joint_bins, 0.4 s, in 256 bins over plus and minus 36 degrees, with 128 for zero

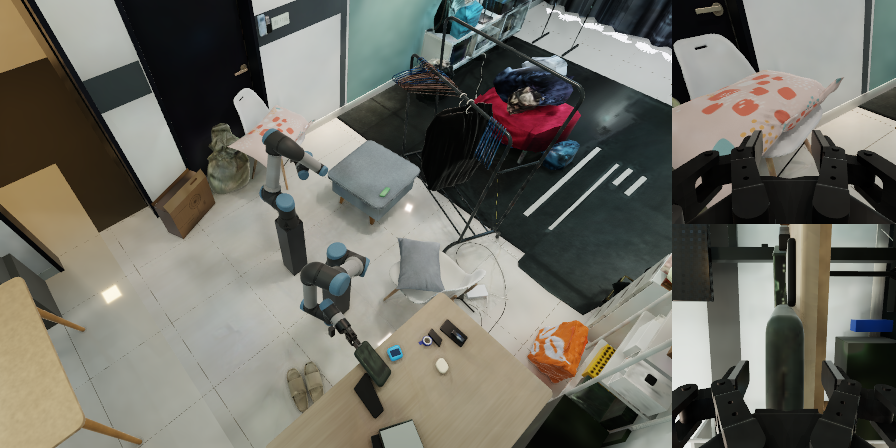R joints -339 -44 131 -266 -26 90, -280 -739 766, -8 -100 -1, 0 1 -100, 62. L joints -172 -75 130 -32 38 -189, 389 633 700, 46 85 -25, 85 -50 -17, 43. Camera -817 -1176 2728, 39 45 -80, 75 -66 0

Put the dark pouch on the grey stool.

132 128 125 131 124 128 186 128 128 128 128 128 128 128
